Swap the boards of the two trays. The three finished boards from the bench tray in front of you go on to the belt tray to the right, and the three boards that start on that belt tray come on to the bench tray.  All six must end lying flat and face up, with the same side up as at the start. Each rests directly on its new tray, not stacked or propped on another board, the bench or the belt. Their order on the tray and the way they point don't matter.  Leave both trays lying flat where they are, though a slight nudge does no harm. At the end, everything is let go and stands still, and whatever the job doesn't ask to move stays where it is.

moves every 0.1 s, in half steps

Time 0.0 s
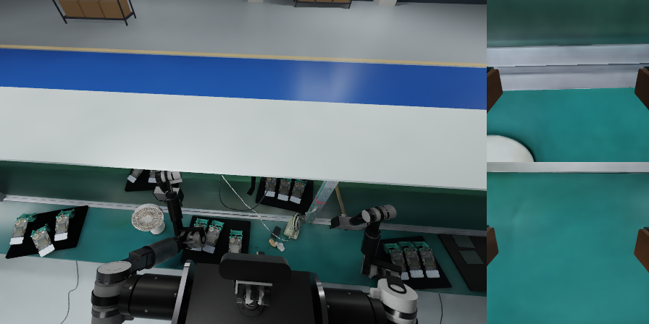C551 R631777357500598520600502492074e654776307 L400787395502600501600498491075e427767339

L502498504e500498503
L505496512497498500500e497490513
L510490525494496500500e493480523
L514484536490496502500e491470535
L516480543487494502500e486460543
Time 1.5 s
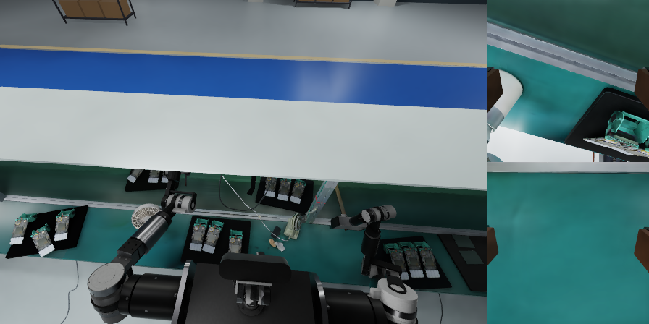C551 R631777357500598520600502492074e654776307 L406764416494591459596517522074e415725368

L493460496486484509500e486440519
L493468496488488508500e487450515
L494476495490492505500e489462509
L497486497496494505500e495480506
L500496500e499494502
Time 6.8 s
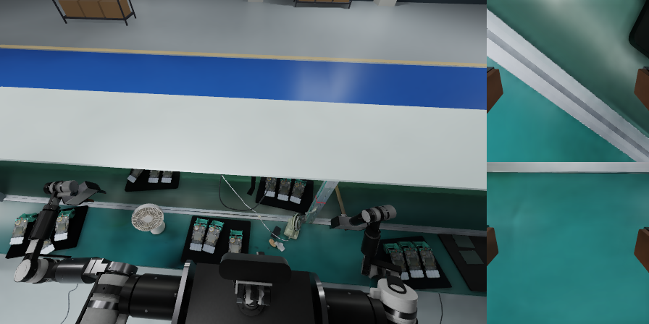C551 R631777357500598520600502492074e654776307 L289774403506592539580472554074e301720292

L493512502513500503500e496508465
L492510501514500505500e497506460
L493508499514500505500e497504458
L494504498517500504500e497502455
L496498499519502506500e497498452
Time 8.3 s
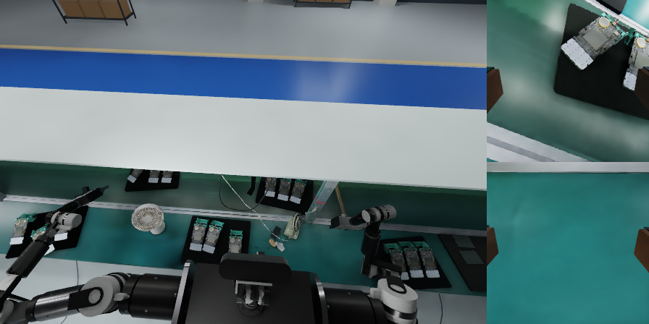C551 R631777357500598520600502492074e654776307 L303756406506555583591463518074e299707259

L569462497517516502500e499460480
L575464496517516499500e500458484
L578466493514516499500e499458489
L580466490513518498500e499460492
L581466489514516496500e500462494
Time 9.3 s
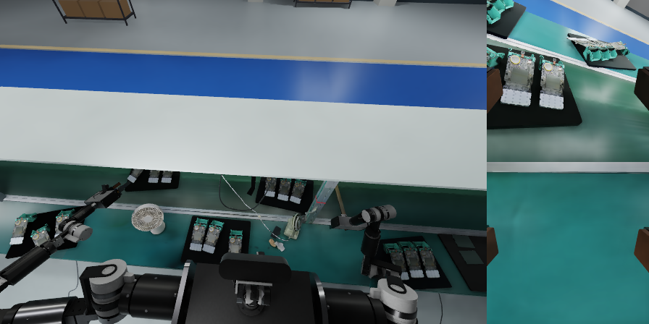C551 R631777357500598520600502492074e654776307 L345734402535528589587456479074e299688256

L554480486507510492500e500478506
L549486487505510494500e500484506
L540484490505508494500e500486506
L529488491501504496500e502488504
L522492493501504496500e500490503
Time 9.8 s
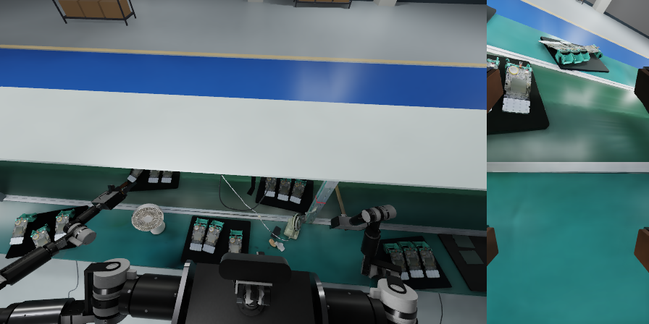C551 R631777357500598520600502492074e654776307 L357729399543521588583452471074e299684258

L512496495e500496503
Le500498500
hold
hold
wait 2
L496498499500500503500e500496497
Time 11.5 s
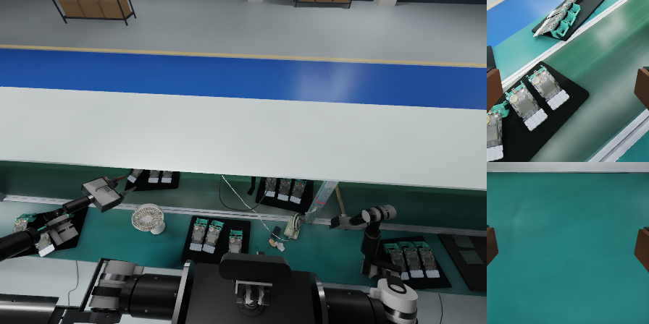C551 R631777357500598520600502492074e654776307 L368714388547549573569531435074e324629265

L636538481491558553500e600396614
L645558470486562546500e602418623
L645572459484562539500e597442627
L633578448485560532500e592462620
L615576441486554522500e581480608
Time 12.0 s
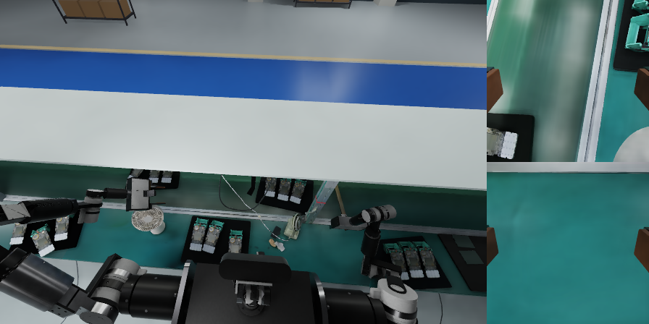C551 R631777357500598520600502492074e654776307 L407730378555575535507538408074e349610296

L592566443486544517500e567492590
L566548452488534511500e551498566
L536528471493518505500e528500538
L514510491497506503500e509502514
hold
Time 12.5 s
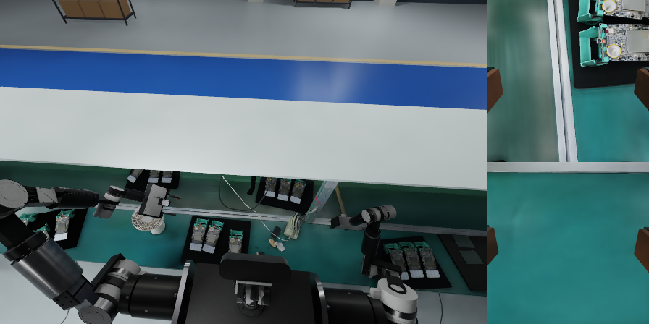C551 R631777357500598520600502492074e654776307 L419739369555581518484531406074e360609309

hold
hold
hold
L506506502502504504500e506500508
L524522505510518516500e540494527
L552540508518538531500e586490551
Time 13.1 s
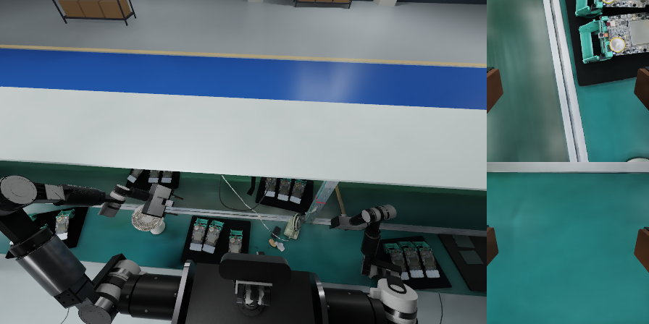C551 R631777357500598520600502492074e654776307 L423742371549586517471535411074e368609314

L581556504520554541500e624496571
L612572494523568544500e653508580
L640584473524578542500e670526579
L662592442524584537500e676544572
L671592413520586526500e670558558
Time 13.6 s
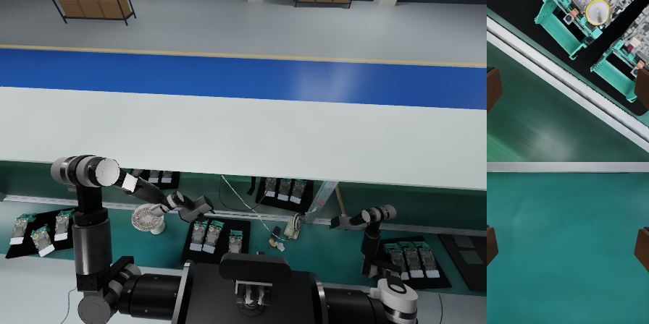C551 R631777357500598520600502492074e654776307 L459764363524596515411528465074e408615333

L667586388514580517500e655566542
L646570381511568509500e633562523
L609548396507552504500e594550513
L562526432503530503500e554530505
L522510472500510500500e520512501
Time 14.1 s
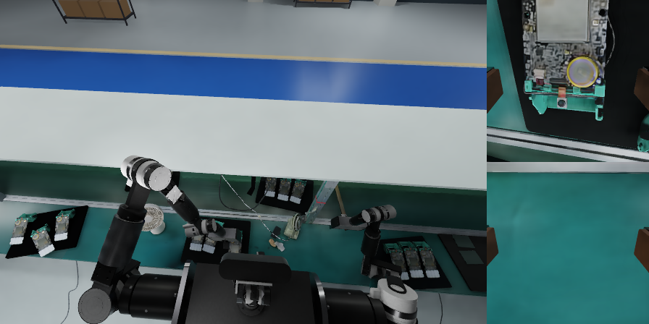C551 R631777357500598520600502492074e654776307 L489777340524596511403522513074e436628338

L504502495
hold
hold
hold
L505516504e508516512
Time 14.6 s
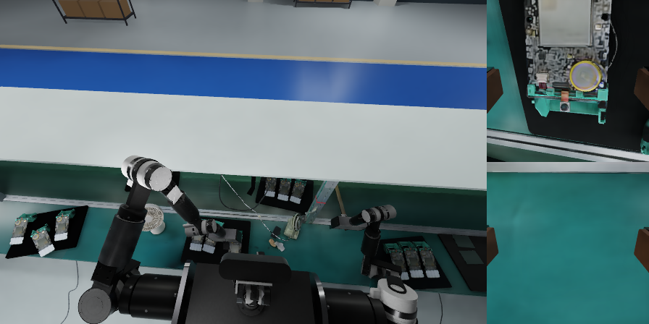C551 R631777357500598520600502492074e654776307 L489778340524596511404523513074e436629340

L516554509e519558543
L523582510e524590564
L518568500e518576550
L507530495e507532519
L501506498
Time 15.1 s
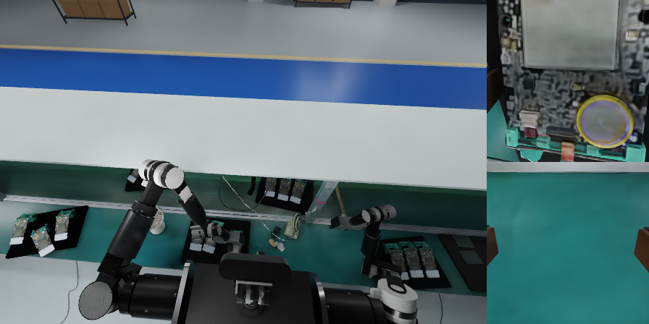C551 R631777357500598520600502492074e654776307 L493791341524596511404523513074e440643349

hold
hold
hold
L500500500500500500460
L500500500500500500460
L500500500500500500460
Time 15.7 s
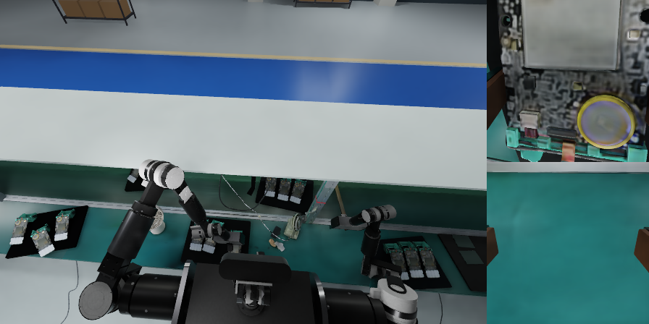C551 R631777357500598520600502492074e654776307 L493791341524596511404523513064e440643349

L500500500500500500460
L500500500500500500460
hold
L500494503497490500490e498494496
L501478508493464496490e490482494
L501462514490440494490e477474493
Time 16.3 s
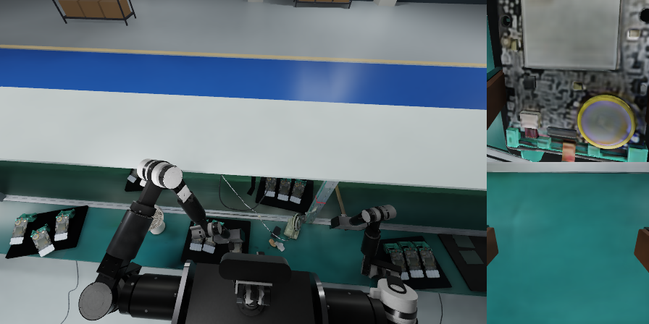C551 R631777357500598520600502492074e654776307 L493788343524596512403525492064e439641348

L498456514487430494490e471470493
L496460507487436494490e474472493
L497474503491460495490e483482496
L500490500497488497490e493494499
hold
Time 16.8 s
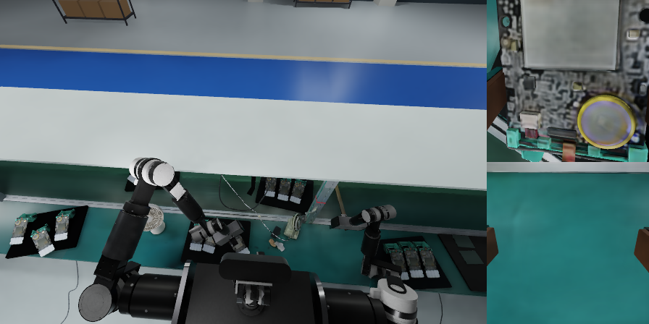C551 R631777357500598520600502492074e654776307 L492781344522597513415526454064e435636347

hold
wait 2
L499504507500492503490e510502498
L500518524503474505490e531512492
L504532535506454508490e553524491
L501536535506444511490e566532486
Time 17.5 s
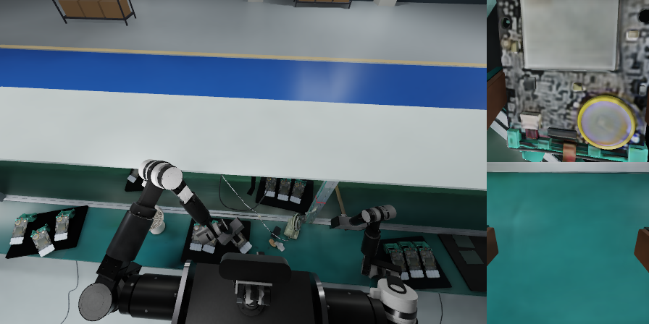C551 R631777357500598520600502492074e654776307 L492786350513597521429524434064e442639345

L497534524506444511490e564532481
L498528511505452510490e555528482
L499518502502472507490e535518488
L501506498502490501490e512508495
L501502498
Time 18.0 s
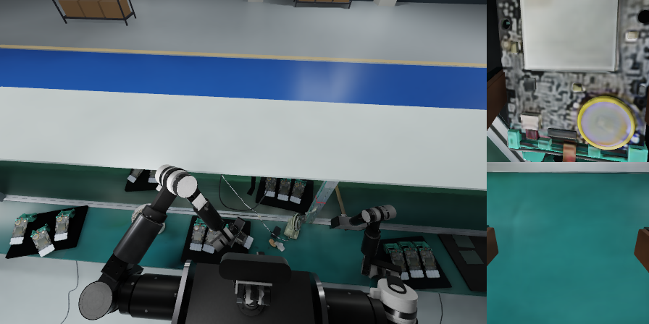C551 R631777357500598520600502492074e654776307 L491791353500596527450523416064e452644342

hold
hold
hold
L500500500499500502514
L500500500499500502511
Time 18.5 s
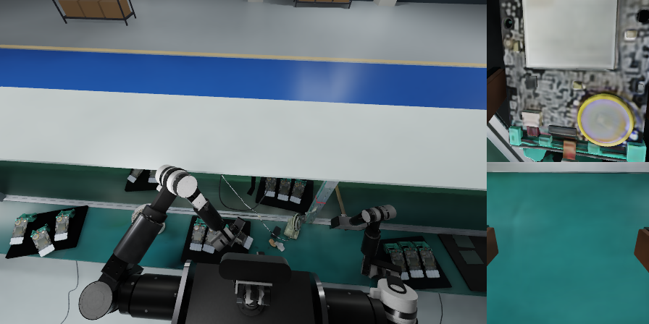C551 R631777357500598520600502492074e654776307 L491791353499597526450522416072e452644342

L500500500500500500506
hold
hold
hold
hold
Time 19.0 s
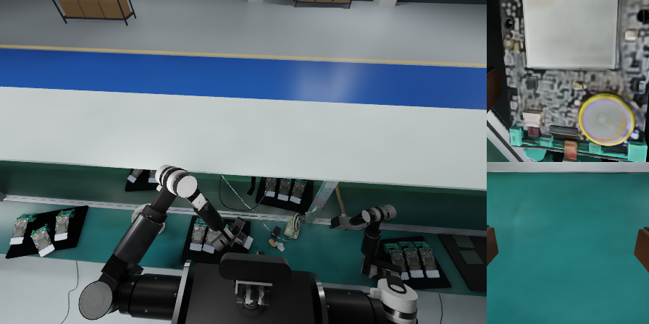C551 R631777357500598520600502492074e654776307 L491791353499597526450522416075e451643342

L499462489e485470490
L496394465e456418465
L496386459e453412456
L500446482e477458477
L501490498
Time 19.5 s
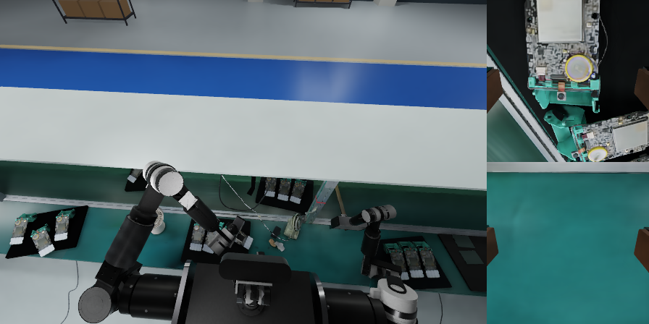C551 R631777357500598520600502492074e654776307 L491773347499597526450522416075e445631336

hold
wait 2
L495504503500508500500e498498499
L482512508502528501500e493496499
L467520508503548505500e490494499
L453524496499558510500e487492499
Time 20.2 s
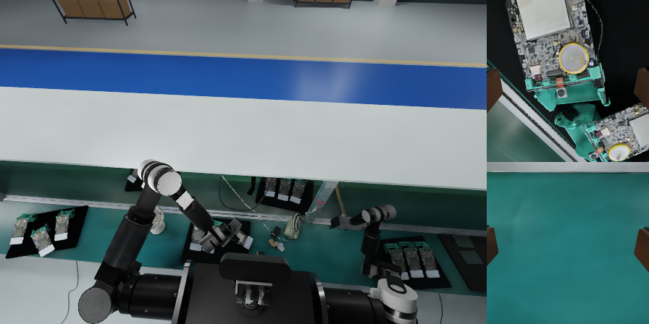C551 R631777357500598520600502492074e654776307 L486776347504596526428521434075e443630336

L444526483494560510500e486492501
L444522475492550509500e487492499
L462512483495530506500e492496501
L486504495499510502500e497498500
hold
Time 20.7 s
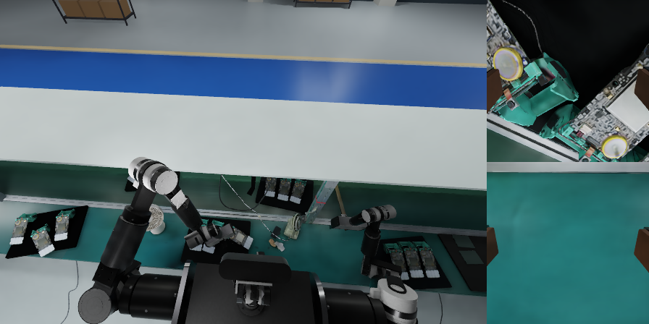C551 R631777357500598520600502492074e654776307 L476780343506598520410514459074e440628336

hold
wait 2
L497500503e498498499
L494496516501508498500e483496507
L487490534501516496500e459492517
L476486546500518494500e438490526
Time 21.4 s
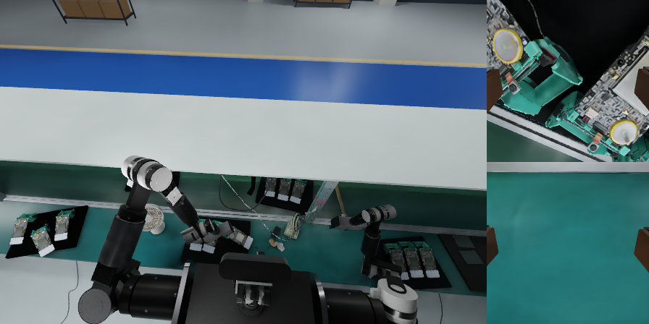C551 R631777357500598520600502492074e654776307 L474779348510597520407516467074e434627338

L464484551500522494500e421490529
L451486550500528494500e407492530
L438488547500530494500e397494530
L427492538500530494500e391498524
L420498525498530496500e391502519
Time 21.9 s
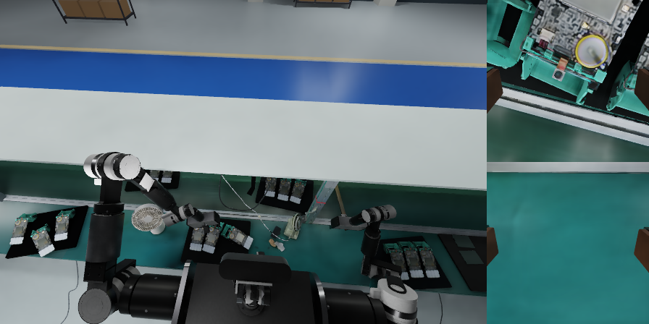C551 R631777357500598520600502492074e654776307 L458776360520597515402521495074e408626346

L416502511497530497500e393506513
L416506501497528497500e400508508
L423508494497524497500e412510503
L435508489497520497500e426510499
L452508488497514497500e446508498
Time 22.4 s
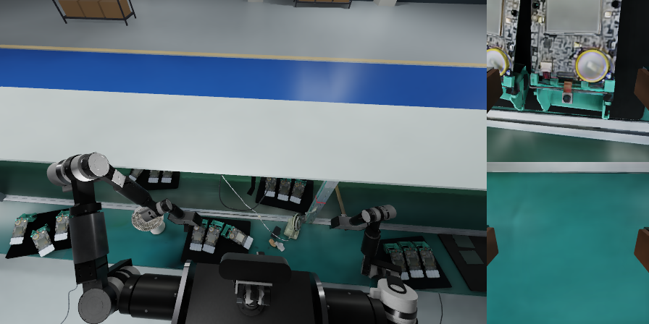C551 R631777357500598520600502492074e654776307 L438777359525597506405524518074e384628347

L473506492498508499500e472504499
L490502496e493500499
hold
hold
hold
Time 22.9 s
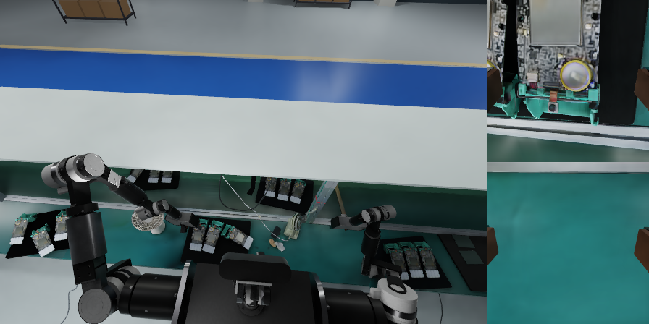C551 R631777357500598520600502492074e655776306 L436778358526597505405524520074e381629347

hold
R505500504501496498500e508498497
R518498510507486495500e529494485
R532496518514474491500e555490471
R543494521519464487500e576482455
R547490519522456484500e594472441
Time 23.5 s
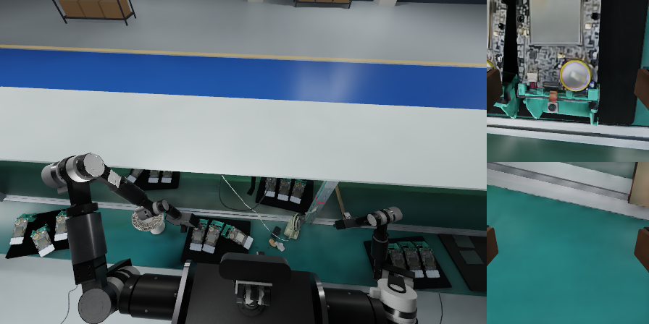C551 R638775362500594533598494517074e668772298 L436778358526597505405524520074e381629347

R546486514521448482500e606458430
R543484506520444480500e609446420
R534480495518442479500e607434410
R523478483517440480500e600422407
R515478473514444483500e590416403
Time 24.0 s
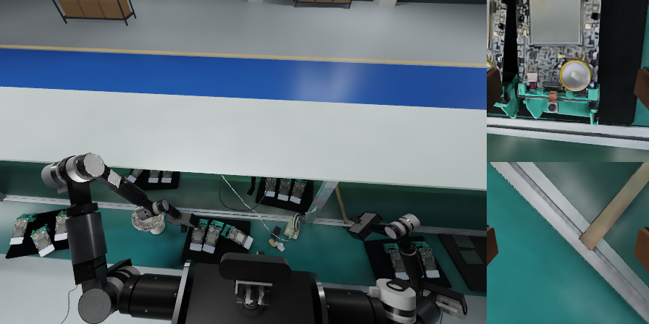C551 R645769361492586550571470564074e696755276 L436778358526597505405524520074e381629347

R508478467512450486500e577410408
R500478463511456491500e563410412
R499480462508464494500e549416423
R499482467505472494500e534428440
R498484477504480495500e521446457
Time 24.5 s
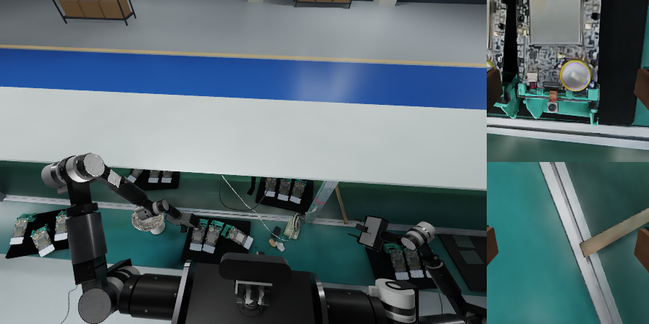C551 R644763353478583552542460581074e710734256 L436778358526597505405524520074e381629347

R499490486504490498500e512468474
R501498496e503488487
hold
hold
hold
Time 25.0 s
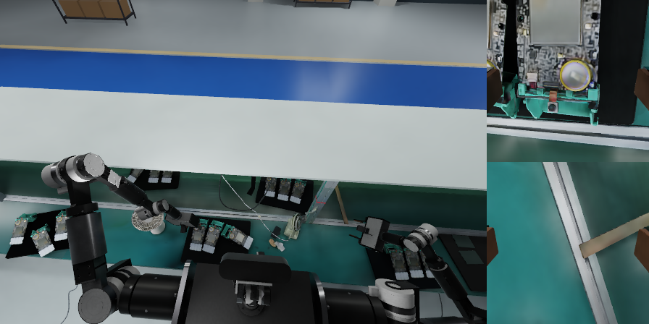C551 R644763352477582553539458582074e712730252 L436778358526597505405524520074e381629347

hold
R501500496e500498497
R503502487497498500500e501492487
R504504477496498502500e503482476
R506504468495498503500e506472463
R507506461492498503500e506460457
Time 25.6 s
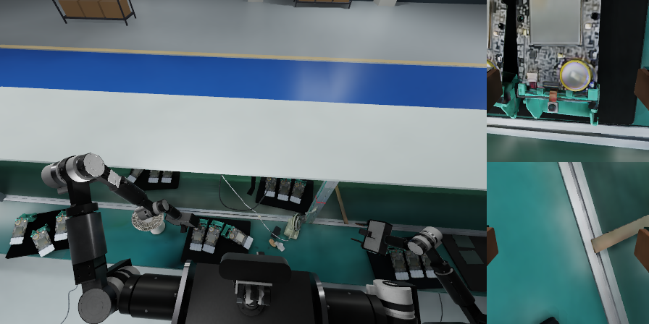C551 R645763346475583550539462584074e712725246 L436778358526597505405524520074e381629347

R507502458490496502500e507450456
R505500454492494501500e508438457
R500496457492494501500e506428460
R493496459489492504500e510416474
R491488468490490502500e506416484
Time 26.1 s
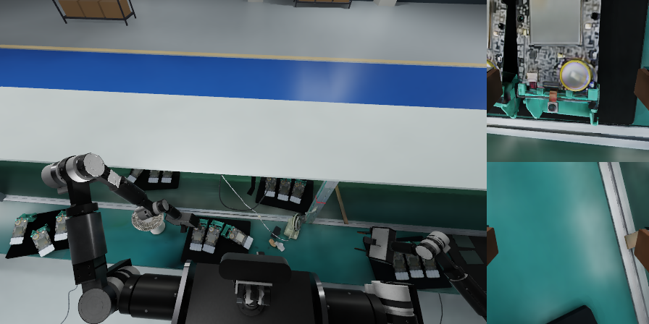C551 R644762335470587540533470590074e715710238 L436778358526597505405524520074e381628347

R488482477493490499500e501422496
R473490479492486503500e503392503
R468486491495486506500e505344507
R467482498496488505500e503302505
R467488498496488505500e503266500
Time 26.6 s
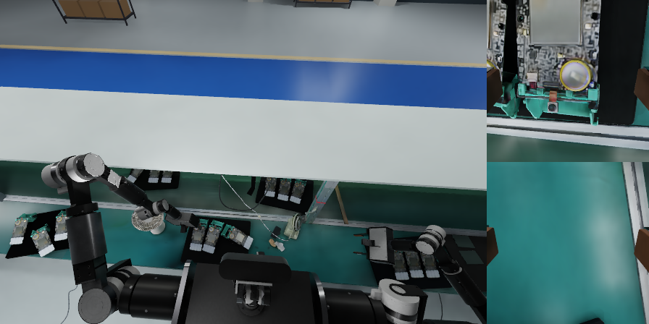C551 R637759330463588529523478595075e715719246 L436778358526597505405524520074e381628347

R469492499496490505500e503234487
R476496500497492503500e503216479
R485498502e504202461
R496498502e504196450
Re506194444
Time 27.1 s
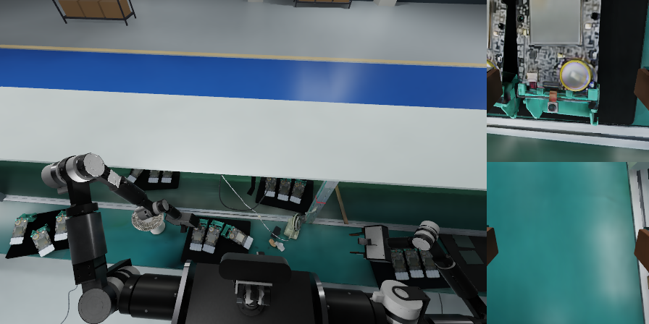C551 R632758330460588526519480596075e715722253 L436778358526597505405524520074e381628347

Re505192443
Re505192443
Re505192443
R498502499499502502500e500500497
R495504503499504504500e500500494
R489506506499508507500e499502492
R485508508498514511500e498504487
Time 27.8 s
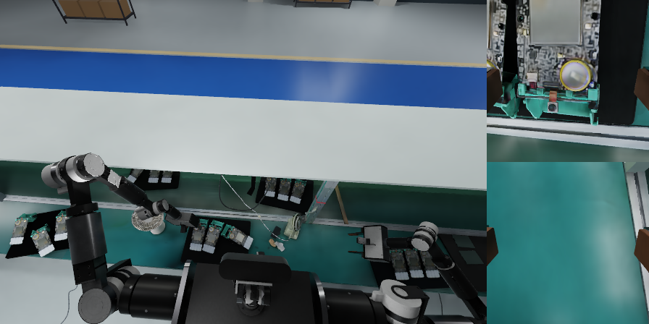C551 R630759331457586528525482595075e714723251 L436778358526597505405524520074e381628347

R481510510498518514500e496504483
R480512511497520516500e496504480
R478512513494522519500e496504480
R478512516494526522500e495502475
R481512515496528523500e495502469
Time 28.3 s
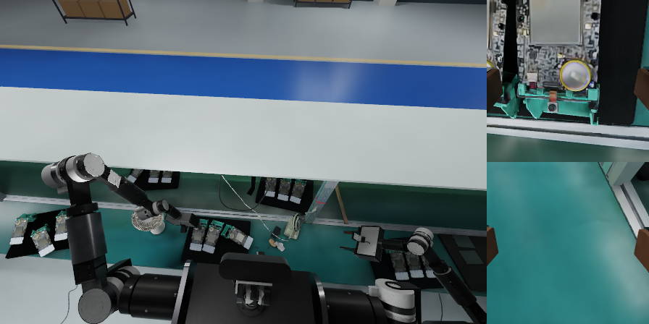C551 R625761336449578536548491587074e713723245 L436778358526597505405524520074e381628347

R485512514494530522500e495500466
R488514514493530523500e494498468
R494510516495530524500e493496465
R500512516493532523500e493492465
R504512514493532523500e495490466
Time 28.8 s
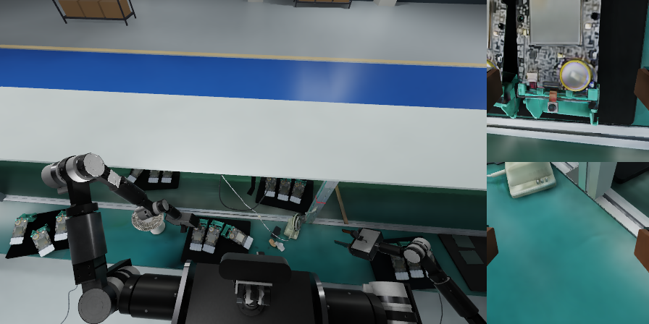C551 R623763342445568549572508569074e712722236 L436778358526597505405524520074e381628347

R508508512493530520500e495488466
R515510510493528520500e495486469
R516508512496526517500e495486469
R518510507494524516500e495486475
R516506506497518513500e496486478
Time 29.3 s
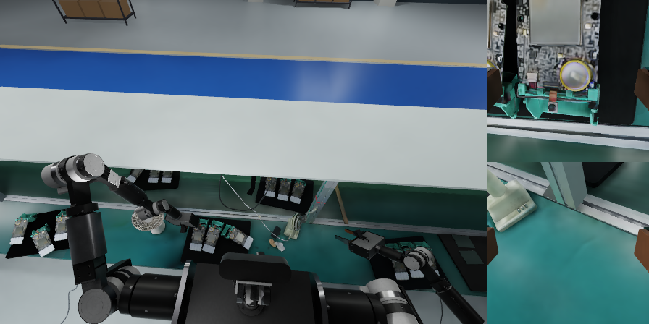C551 R627764345448560560584524548074e710719229 L436778358526597505405524520074e381628347

R516508503496516510500e496486483
R513504503498512506500e498490487
R507504501497506503500e500494494
Re500498497
hold
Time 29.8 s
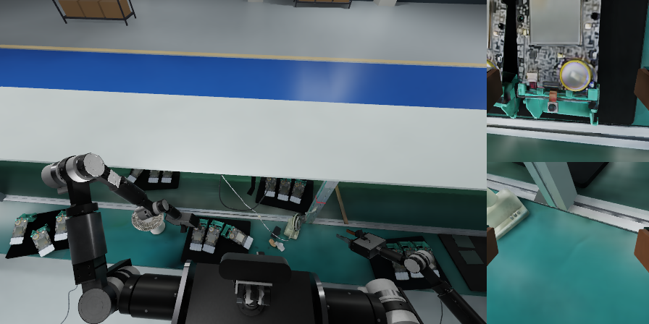C551 R629765346450559563586529542074e710716227 L436778358526597505405524520074e381628347

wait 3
R504502495500498497500e501494498
R514508491496494489500e505478504
R527518481491488476500e512456513
R538522472491482465500e517434523
R547526467487474457500e518416537
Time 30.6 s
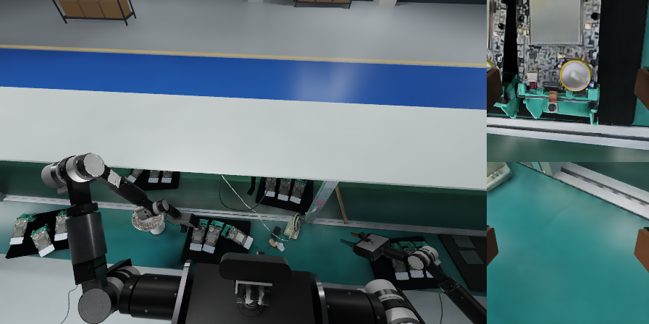C551 R636769341457574553585513550074e712705231 L436778358526597505405524520074e381628347

R553526464482466450500e519404557
R557520465481460443500e517396578
R554518465478454441500e511398603
R548508475476446439500e502404626
R536502486473438439500e489418652
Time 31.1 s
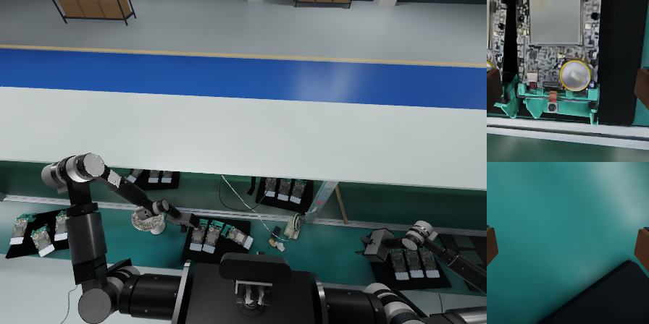C551 R651773332491597522553486584074e714680259 L436778358526597505405524520074e381628347

R518498500472432444500e476440670
R497498513472428449500e460470683
R467500522473426455500e444502692
R439506527473426464500e427534694
R414512529475426471500e410566682
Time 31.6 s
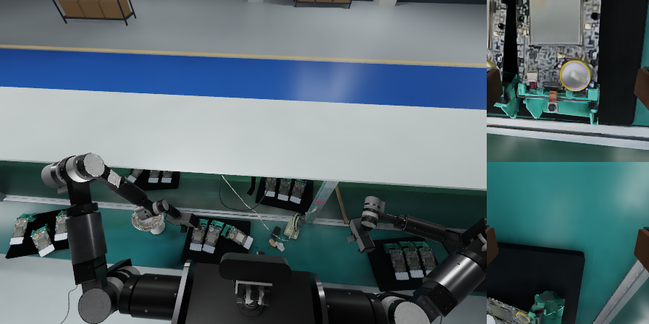C551 R645773337529596504481502598074e699679308 L436778358526597505405524520074e381628347

R391518522477428477500e397598667
R372522510479432487500e385622644
R362522499481438494500e376636615
R360520484482446500500e370644588
R362516473480454504500e370644561
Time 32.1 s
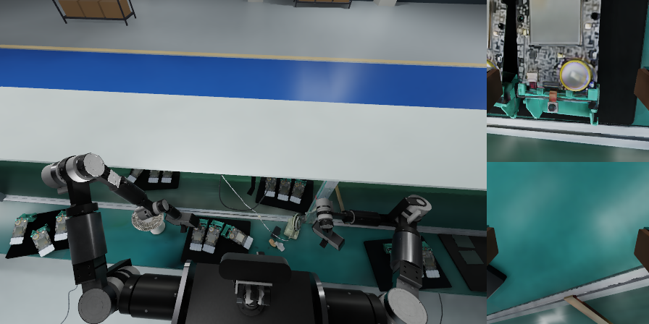C551 R611777337536593506431522569074e667712341 L436778358526597505405524520074e381628347

R373510466482460508500e373636536
R387504460482466511500e383624512
R404500458484474512500e394608497
R421498463487480512500e409590489
R440496469489486509500e424568487
